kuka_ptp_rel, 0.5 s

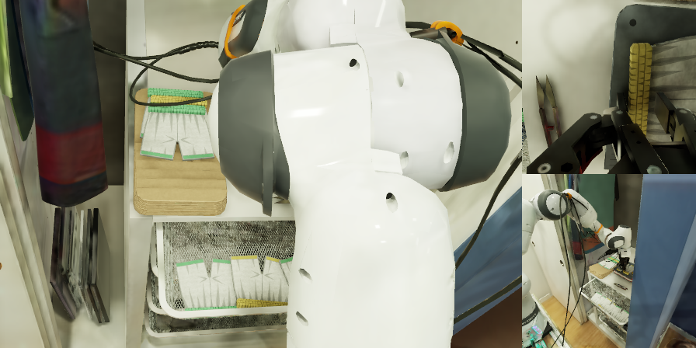R joints 12 36 -21 -105 18 140 69, 641 -79 62, 0 1 -100, 100 7 0, 33. Camera -10 184 885, 55 -22 -81, -9 -98 20

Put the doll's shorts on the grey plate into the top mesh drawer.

PTP_REL {A1 0.16, A2 -0.04, A3 -0.14, A4 -0.03, A5 0.06, A6 -0.06, A7 -0.03}
GRIP(32.7)
